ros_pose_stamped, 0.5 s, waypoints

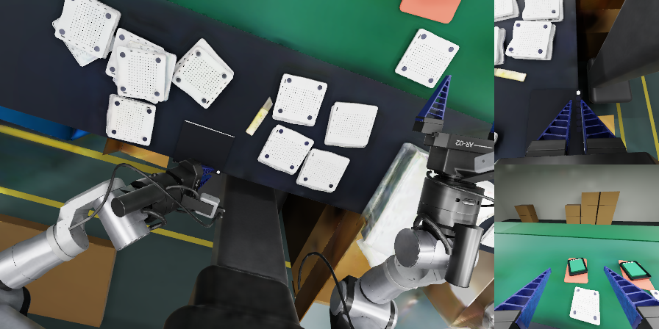R 538 -216 231, 95 15 -27, 16 -99 0, 103. L 133 144 31, -1 -58 -82, -100 0 0, 19. Camera 544 185 767, -43 -15 -89, 32 -95 0
right_pose: {position: {x: 0.5382, y: -0.2163, z: 0.2310}, orientation: {x: -0.793, y: -0.065, z: -0.604, w: 0.048}}
right_gripper: {position: 0.1034}
left_pose: {position: {x: 0.1331, y: 0.1440, z: 0.0311}, orientation: {x: 0.672, y: -0.675, z: 0.213, w: 0.216}}
left_gripper: {position: 0.0191}

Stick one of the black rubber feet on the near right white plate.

left_pose: {position: {x: 0.1312, y: 0.1427, z: 0.0234}, orientation: {x: 0.674, y: -0.673, z: 0.214, w: 0.216}}
left_gripper: {position: 0.0184}
